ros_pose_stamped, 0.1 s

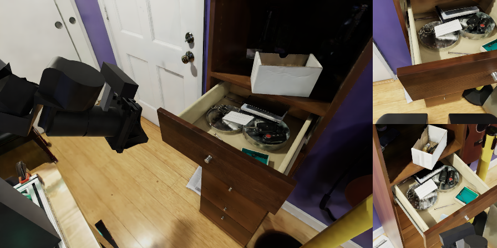R 348 -199 -29, 80 -16 -58, -21 -98 -2, 0. Camera 193 -480 302, 54 49 -69, 65 -76 -4
pose: {position: {x: 0.3476, y: -0.1990, z: -0.0292}, orientation: {x: 0.882, y: -0.096, z: 0.459, w: 0.039}}
gripper: {position: 0.0000}

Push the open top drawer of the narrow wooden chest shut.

pose: {position: {x: 0.3666, y: -0.2257, z: -0.0517}, orientation: {x: 0.870, y: -0.097, z: 0.481, w: 0.048}}
